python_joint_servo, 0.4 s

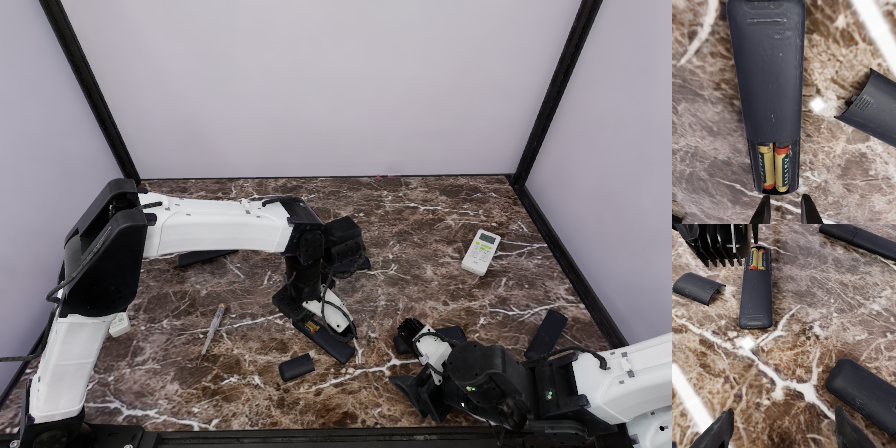R joints 80 72 13 21 23 16, 129 -125 55, 54 62 -58, 76 -65 0, 59. L joints -58 124 99 -65 -4 69, 228 58 49, 4 5 -100, -80 60 0, 19. Camera -174 -20 663, 73 3 -68, 4 -100 -1
right.servo_j([1.404, 1.265, 0.226, 0.358, 0.396, 0.285])
right.gripper.move(0.059)
left.servo_j([-1.007, 2.169, 1.720, -1.143, -0.069, 1.207])
left.gripper.move(0.019)

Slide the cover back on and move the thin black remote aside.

right.servo_j([1.399, 1.291, 0.237, 0.397, 0.380, 0.269])
right.gripper.move(0.065)
left.servo_j([-1.011, 1.915, 1.406, -0.723, -0.038, 0.895])
left.gripper.move(0.065)
